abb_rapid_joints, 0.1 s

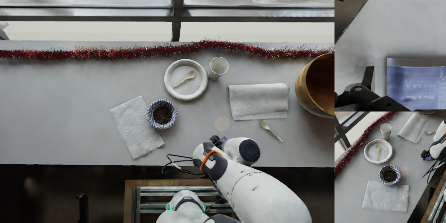R joints -20 1 -13 -172 3 173 16, 253 -171 4, -1 0 -100, 78 62 -1, 88. Camera 265 83 940, 19 0 -98, -1 -100 0
MoveAbsJ [-19.8,0.6,-13.5,-171.6,2.7,173.1,16.3], vmax, fine, tool0;
g_MoveTo 87.6;

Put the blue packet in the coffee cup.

MoveAbsJ [-19.5,0.4,-13.2,-171.6,5.6,172.9,14.5], vmax, fine, tool0;
g_MoveTo 62.3;
